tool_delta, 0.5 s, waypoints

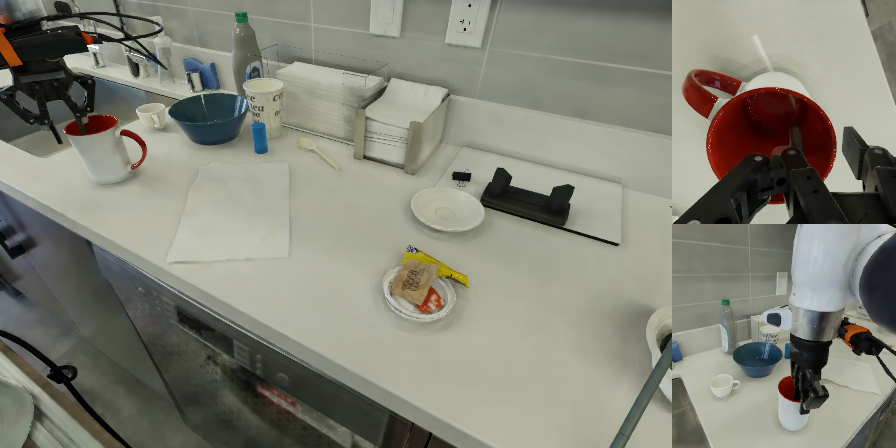R -470 299 620, 1 100 0, -83 1 -55, 36. Camera 399, 0 63 78, 100 0 0

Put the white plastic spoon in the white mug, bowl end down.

R519461437502492498514
